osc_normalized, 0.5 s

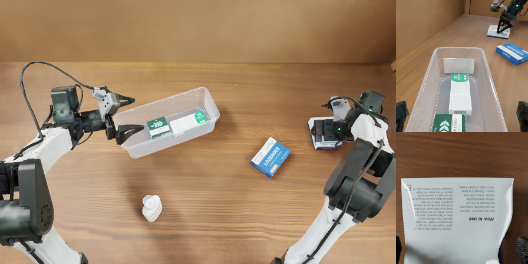R 443 -470 36, 41 4 -91, 6 -100 -2, 92. L 424 132 174, 35 -91 -23, -93 -36 2, 92. Camera -17 -37 903, 47 -1 -88, 0 -100 1

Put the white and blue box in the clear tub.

[0.004, -0.004, -0.001, -0.011, -0.004, -0.005, -0.73, 0.000, 0.000, 0.000, 0.000, 0.000, 0.000, -0.99]
